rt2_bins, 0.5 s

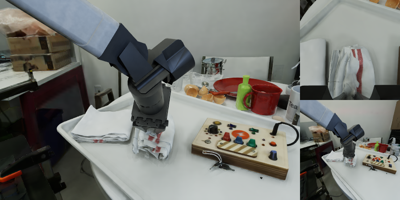R 464 -38 58, 53 49 -69, 61 -79 -10, 21. Camera 191 -365 324, 59 71 -39, 75 -66 -5

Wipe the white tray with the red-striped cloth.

0 192 196 126 126 131 115 255
